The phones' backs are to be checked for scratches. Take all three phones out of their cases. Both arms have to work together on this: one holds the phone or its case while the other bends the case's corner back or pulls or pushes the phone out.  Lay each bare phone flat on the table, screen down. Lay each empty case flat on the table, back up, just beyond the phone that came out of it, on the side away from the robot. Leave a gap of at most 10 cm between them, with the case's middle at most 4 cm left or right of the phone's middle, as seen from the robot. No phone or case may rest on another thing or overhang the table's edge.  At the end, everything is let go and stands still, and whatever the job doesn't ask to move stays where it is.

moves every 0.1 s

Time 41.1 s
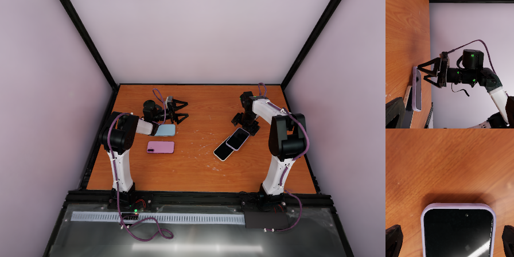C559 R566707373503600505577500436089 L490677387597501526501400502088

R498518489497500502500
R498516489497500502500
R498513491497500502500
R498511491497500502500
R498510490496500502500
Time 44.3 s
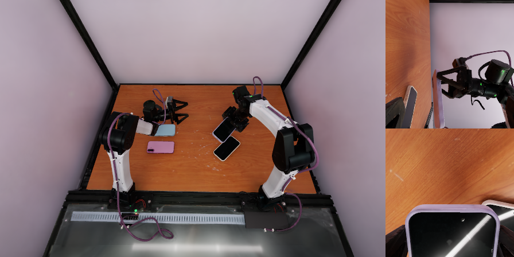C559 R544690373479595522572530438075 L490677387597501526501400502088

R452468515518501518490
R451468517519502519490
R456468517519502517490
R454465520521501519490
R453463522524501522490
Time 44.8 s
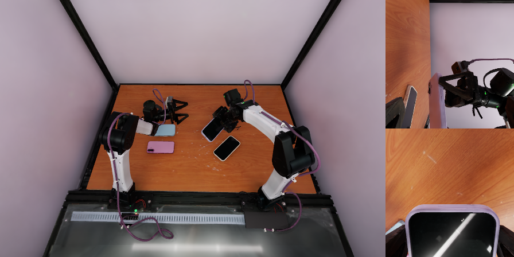C559 R530689375467588533566547441075 L490677387597501526501400502088

R454463523526502524490
R454461523527501526490
R456457525529501527490
R458454526530501528490
R461451526532501528490
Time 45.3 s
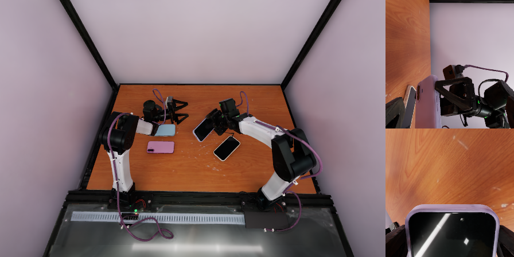C559 R519692377453574548553567448075 L490677387597501526501400502088

R462448525532500528490
R465444525533500529490
R467443524534500529490
R470446522533500529490 L504499498
R472451520531499527490 L507499496500502500500
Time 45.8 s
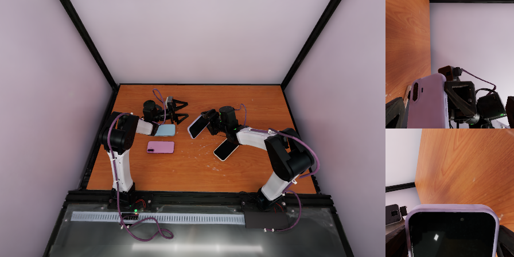C559 R511689381441549564534587464075 L490677387597502526501400502088

R477454517527499523490 L508499496
R480452515526499522490 L510498494
R481449513527499523490 L512498493500503500500
R482450511527499522490 L512498493500503500500
R483454509526499521490 L511498494
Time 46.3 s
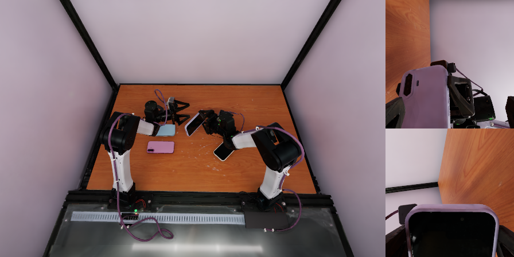C559 R507689384436529571519596478075 L492677385597502523501400502088

R484454508526499521490 L510498494501503500500
R487452507523499518490 L508498495
R491451505520499515490 L507498497
R494451503518499512490 L505498498
R495453502516499511490 L505498498
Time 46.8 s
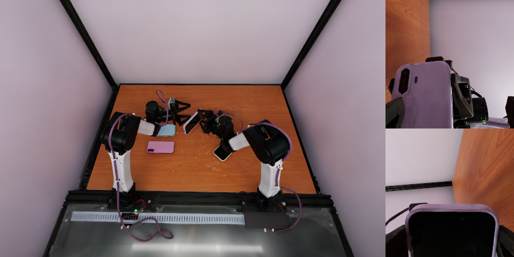C559 R504687386433516573510599487075 L493677384597502522501400502088

R495459501514499509490 L505498498
R495463501513499508490 L505498498
R496466500512499507490 L505498498
R496470500510499506490 L503498499
R497475501508500505490 L501498500
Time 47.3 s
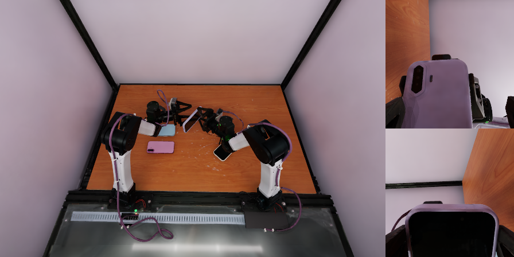C559 R503682386433508573505600494075 L494677383598502521501400502088

R498480501506500504490 L500498501
R499485501505500503490 L500498502
R500489501503500502490 L500498502
R500492501 L500498502
R500495501 L500498502
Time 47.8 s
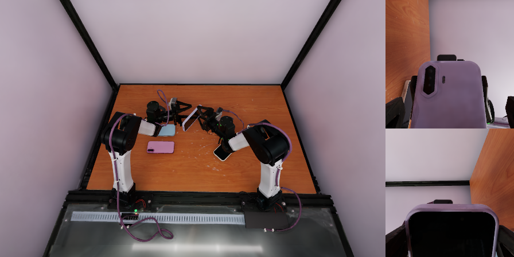C559 R503678386432503573502600498075 L494677383598502521501400502088

R500496501 L500498501
R500496501
R500497501
R500498501
hold
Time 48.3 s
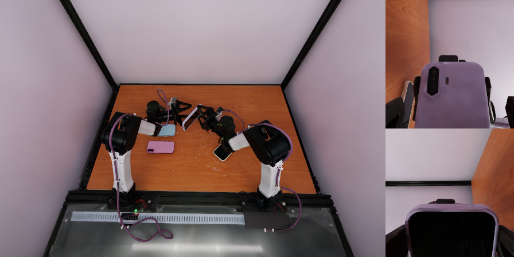C559 R503677386432502573502600499075 L494677384598502521501400501088

hold
R500502502
R500502501
R500502501
R500504500
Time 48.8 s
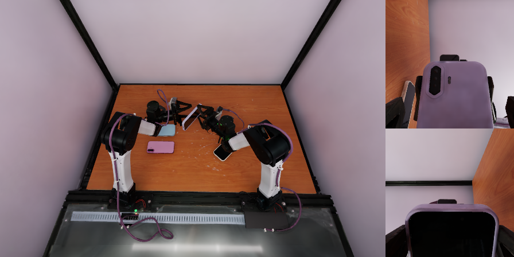C559 R503677386432501573502600500075 L494677384598502521501400501088

R501504500
R501502500
hold
hold
hold
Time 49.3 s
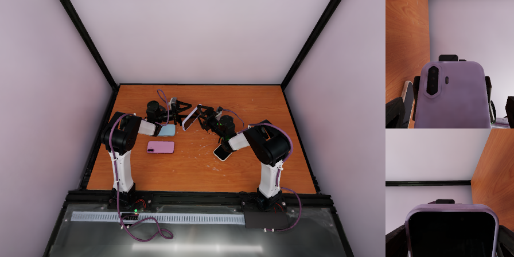C559 R503677386432502573502600499075 L494677384598502521501400501088

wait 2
L502500499
L504500497
L508500495500502500500
L510500493
L511500492500503500500
L510500493
L507500495
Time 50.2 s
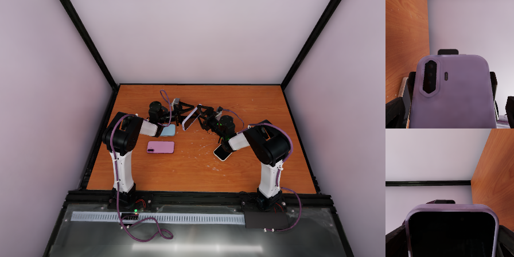C559 R503677386432502573502600499075 L498677381598502518501400501088

L507500495501501500500
L507500494502501500500
L507500494
L505500495
L503500497
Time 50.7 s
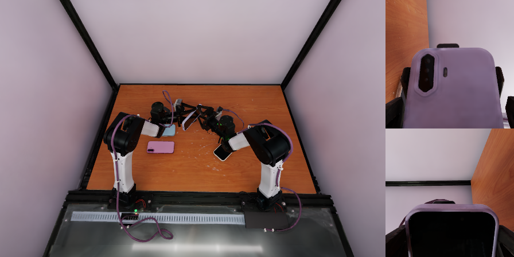C559 R503677386432502573502600499075 L500677379599502515501400501088

hold
hold
hold
L500500500502499499460
L500500499501499499460
R500502500 L500499499502499499460
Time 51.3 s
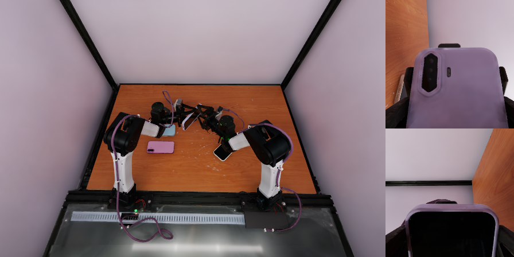C559 R503676386432501573502600499075 L500677379599501515501400500075

R500503500 L500499499501499499460
R500503500 L500500499501500499460
R500503501499501499515
R500503501499501500515
R501503501499501500515
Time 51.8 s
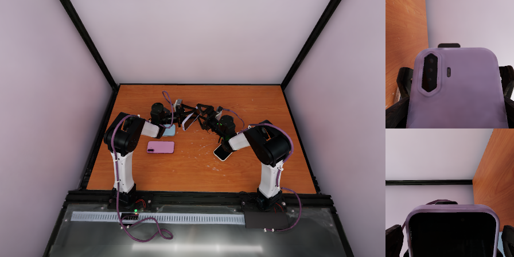C559 R503676386432501573501600499088 L500676379599501516501400499075

R500504501
R500505501
R500505501 L499502501
R501505501 L499502501
R505504496 L498502502
R510504490 L497502503
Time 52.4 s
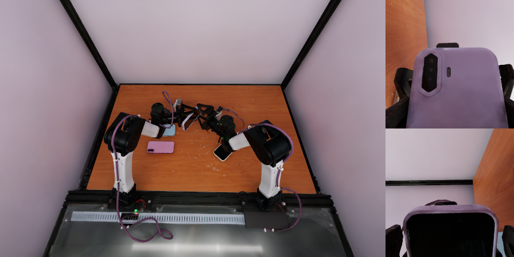C559 R503676386432501573501600499089 L501676379599500516500400498075

R514506488494500497500 L492505502504502503490
R517507486489500496500 L487508500509504505490
R517506488482500495500 L483512496515507508490
R518513488475500494500 L481514494519510510490
R518521487470499493500 L481516491522511512490
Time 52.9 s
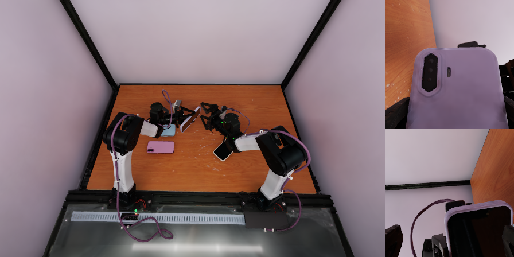C559 R508671382433509574502600490089 L498681378599506511507401487075

R516531485466498492500 L485513487524513512490
R514536483463498491500 L491507483526515511490
R513533483463498491500 L494500481528516510490
R513527481464498492500 L495496480529516509490
R513525479464498492500 L496496478529516509490
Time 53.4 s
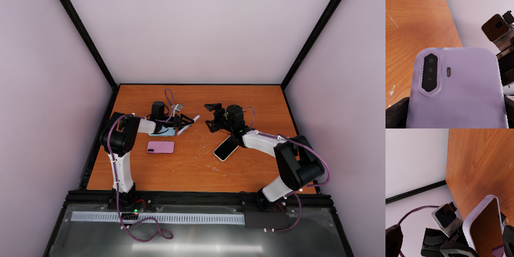C559 R513675379435537567509591459089 L495690373598521502520411460075

R514526477463498492500 L498498476527517509490
R513527474463498492500 L500498475526517509490
R512527471463498493500 L502498476526516509490
R512526469463498493500 L505498474526516510490
R510525467463498494500 L507497474526516510490
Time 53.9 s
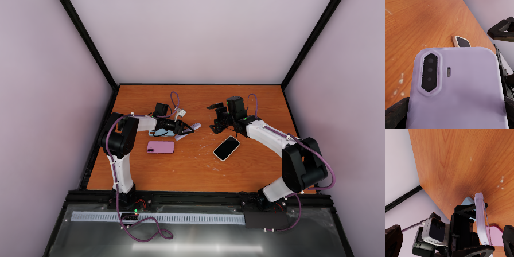C559 R517677375439561551515572432089 L495696366593536494523429433075

R508526467462499493500 L507495477526515510490
R506532467461499493500 L507494480527515509490
R504537466459499492500 L507494481526515509490
R503539466459499492460 L508495482526515509490
R502536466459500493460 L508496482525514509490
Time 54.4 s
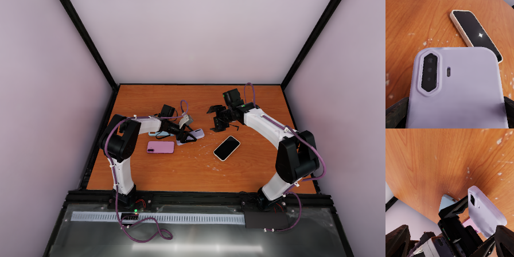C559 R517681370444578528520546413063 L499701360586551491518455412075

R500534467460500493467 L508497482525514509490
R498532467460500493492 L506499481525514509490
R498531468462500494495 L505502480524514510490
R498530469464500494500 L504504481523513510490
R498528469472500496500 L504503484522512509490
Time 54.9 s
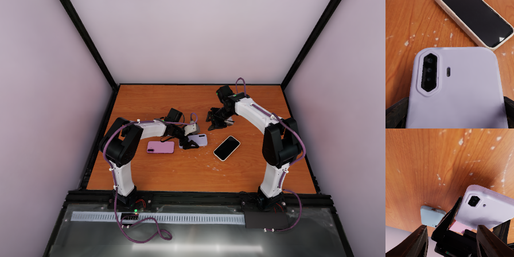C559 R516689368449586503521516403042 L502706354576564495507484402075

R497526471478500497500 L504502487520511508490
R496524472483500498500 L504500490515508505490
R494524474485500499500 L504498492510505502490
R494527475486500499500 L503498493506503499490
R496530476486500498500 L503497494504502498490
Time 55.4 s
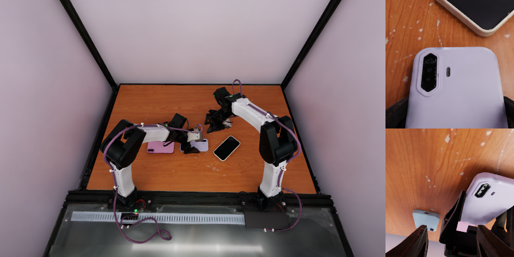C559 R514691366450587499520510403042 L503711351571571499501497400075

R498528479487500498500 L503494495503502497490
R498527481488500499500 L504495495502502497490
R498527481488500499500 L504497494501502498490
R498525480488500499500 L503497494
R498525480488499498500 L502499494
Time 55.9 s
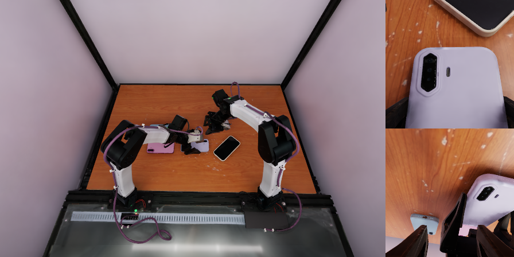C559 R513694366450586499520510403042 L504711351572570501500501400075

R498525480488499498500 L501502494498502499490
R499524479488499498500 L500502494497502499490
R500523479488500498500 L500502493497502499490
R501522479488500498500 L499502493497502499490
R501520480488500498500 L499501493497502499490
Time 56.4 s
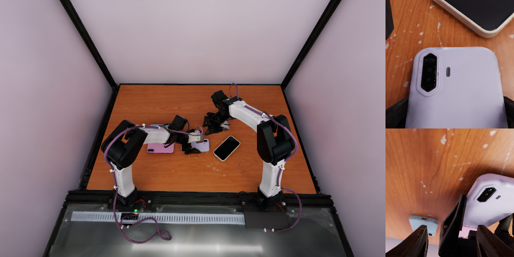C559 R512696366450586498520510403042 L504711351572569502500502400075

R502519480488500498500 L499501492497502499490
R502519480488499498500 L499501492497502499490
R502518481488499498500 L499500493497502499490
R502512484491499499500 L500499494497502499490
R502505489494500499500 L501498495497502499490
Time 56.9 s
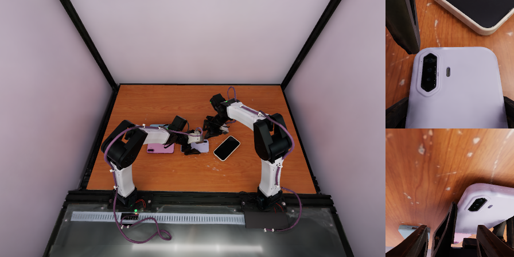C559 R512701362451587491521502402042 L504712350572570501500501400075

R501499493 L501498496
R500497498 L501499497
R500497500 L501498499
R500497502 L501498501
R500497503 L501498502
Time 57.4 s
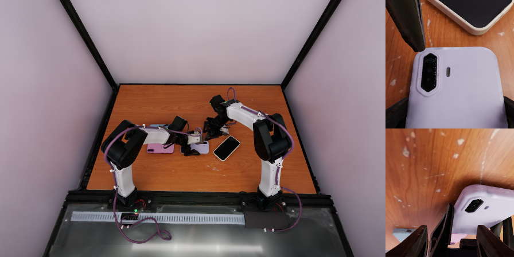C559 R512701360451587488521498402042 L504712348572569498498498400075

R500497503 L501498503
R500497503 L502498503
R500497503 L502498503
R500497503 L501498503
R500497503 L501499502
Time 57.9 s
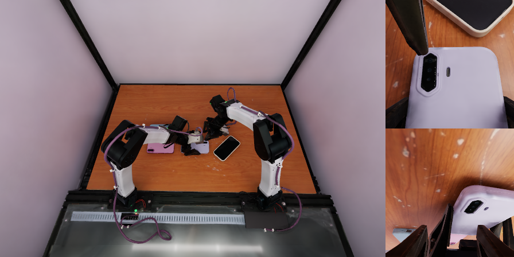C559 R512701360451587488521498402042 L504712349572569498498499400075

R500497503
R500497503
R500497503
R500497502
R500497502
R500497502
R497503501
R495509499
R493513499
R492517498
R493519496
R495521495
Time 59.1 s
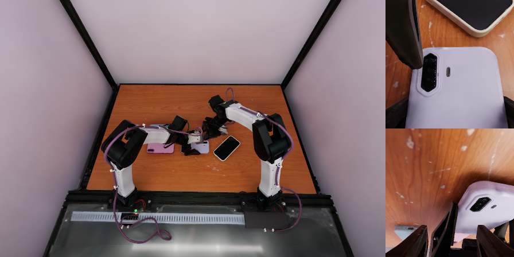C559 R510702361450586491521501402042 L504712349572569498498499400075

R498523495
R501525494497500497500
R505530493496500494500
R507534492496500492500
R508533492496500492500
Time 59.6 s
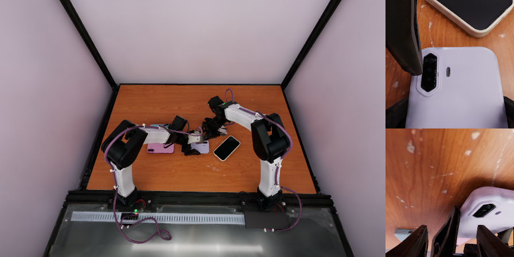C559 R510704361451587491520501402042 L504712349572569498498499400075

R508532491496500492500
R508530492496500492500
R509530492496500492500
R508530491496499492500
R509530491496499492500
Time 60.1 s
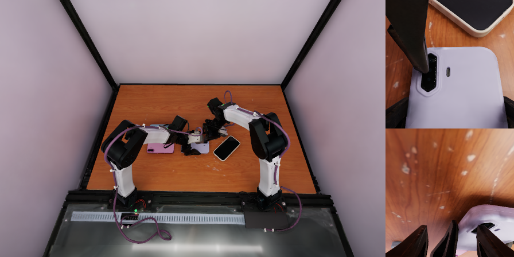C559 R511707361455589490520500402042 L504712349572569498498499400075

R509529490496499492500
R509528490496499492500
R508527490496499493500
R508527490496499493500 L500498501
R508526491496499493500
R508526491496499493500
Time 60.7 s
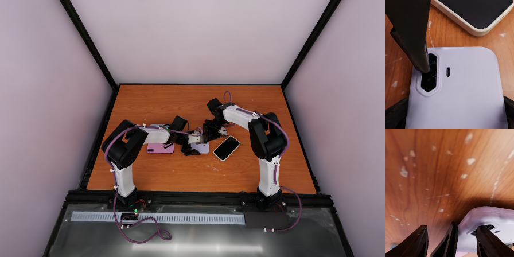C559 R511708361456589490520499402042 L504712349572569498498498400075

R508526491496499493500
R508523492497500494500 L500498501
R507519492497500495500 L500498501
R507519492497500495500
R507518491497500495500
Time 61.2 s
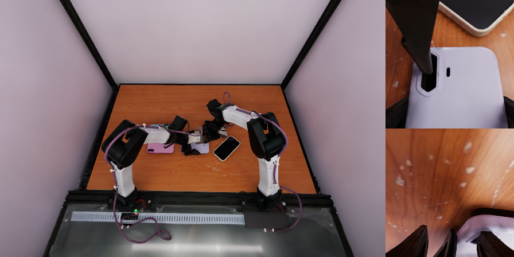C559 R512710361457590490520499402042 L504712349572569498498499400075

R507518491497499495500
R503512492497500499500
R498505493498500502500
R495501493498499505500 L500499500
R492496494499499507500 L501499500
R493491495499499507500 L501497500
R494486495499499507500 L502495501
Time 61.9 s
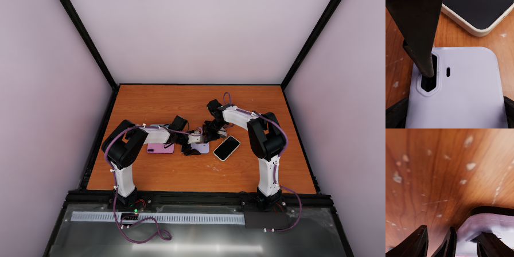C559 R511710361455589490520499402042 L504712349572569498498499400075

R500477496499500505500 L501491500
R506468498500500505500 L501489499
R512456501500500505500 L499487496
R517446502501499505500 L498485496
R524445502502497502500 L497484495
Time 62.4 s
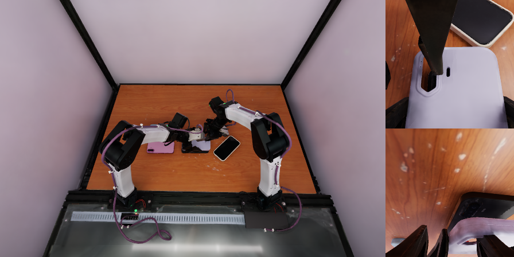C559 R514703361454588489520498402042 L506706351574567500498503400075

R528449500504494499500 L496486493497499503490
R532458495505490494500 L494491497496499504490
R537466493506488490500 L493495502495499504490
R543474492507487487540 L493499508494499505490
R546478492508487486540 L493502510495500505490
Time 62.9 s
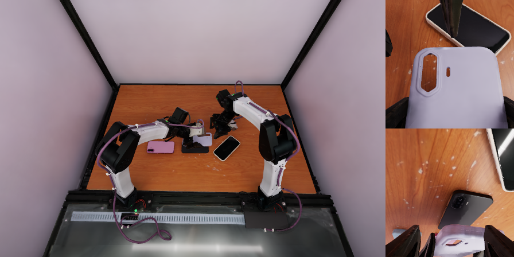C559 R524695361463592488529500404068 L508698354575566502498505400075

R543480493510486487533 L491508512494500505490
R540482493511486487509 L490516512493501506490
R537487493510486487505 L490524510492501506490
R537494490509486486500 L491525509492502506490
R534499491508486486500 L492524508492502505490
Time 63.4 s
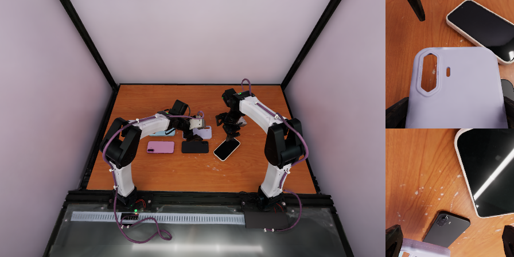C559 R536693359479598494544504410089 L507696363574567503499505400075

R533501492508486485500 L492522509493502505490
R529500496510486486500 L493524509493501504490
R526499499511486486500 L492526509493501504490
R522500502512486487500 L492528508492501504490
R520500504513486487500 L493528508492502504490
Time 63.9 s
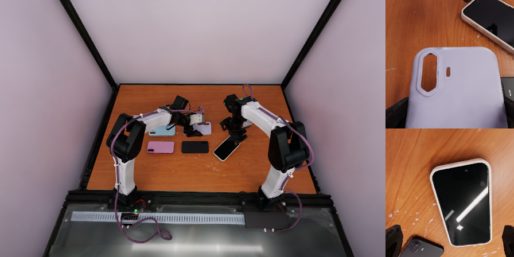C559 R546696356497600497556500417089 L507699370573568503499505400075

R516501505513486486500 L493529506493502504490
R513501505513485486500 L493529504493502504490
R509501507512487487500 L493530501493502504490
R508501507512488489500 L493530500493502504490
R507501508510492492500 L493529499493501504490
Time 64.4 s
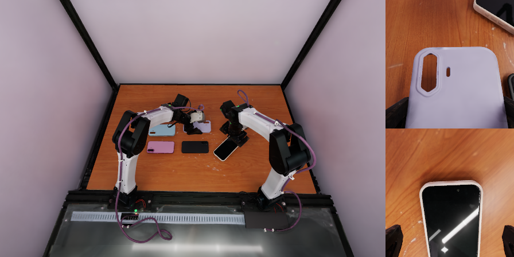C559 R550701355512599506568496427089 L507703375572569503499505400075

R505499508509494496500 L493529497493501503490
R503496509507497498500 L492526495493501503490
R502496508506498499500 L493525495493501503490
R501497506506498500500 L494525497494501503490
R501497505505498500500 L494523496494501503490
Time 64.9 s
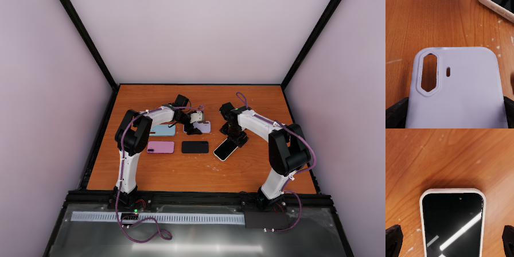C559 R550703356514599509569497428089 L507706377572570502498504400075

R501497503504498500500 L494524495494501503490
R501493505504498500500 L493525494493501503490
R501493504504498500500 L493523494494501503490
R501493504504498500500 L493522494494501502490
R501493504504498500500 L493520493494501502490
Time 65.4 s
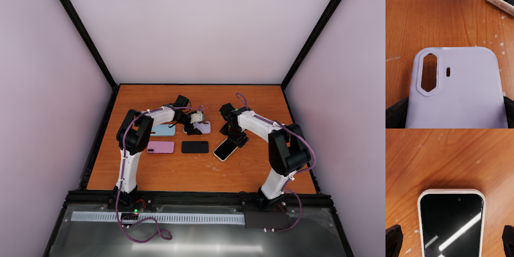C559 R550703356514599510570497429089 L507708377571570501498504400075

R501493503503499500500 L493519493494501502490
R501494502 L494519492494501502490
R501496501 L494519492494501502490
L494518493494501502490
L495513493495500502490
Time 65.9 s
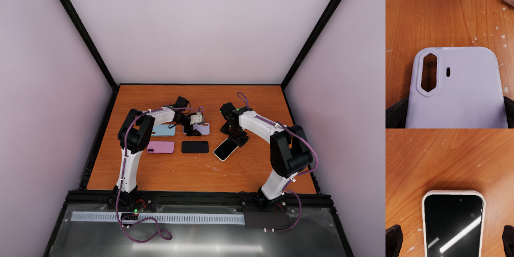C559 R551702357514598512571499429089 L506711376571571499498501400075

L496506494497500502490
L499501496
L499500497
L499500497
L500500497
L499500497
L499500497
L499500497
L499500497
L499500497
L499500498
L499500498
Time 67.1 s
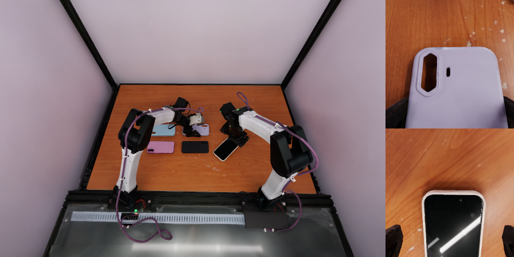C559 R551702357514598512571499429089 L505712376570571498497499400075

hold
hold
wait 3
R501509501
R501515501501501499500
R501518500
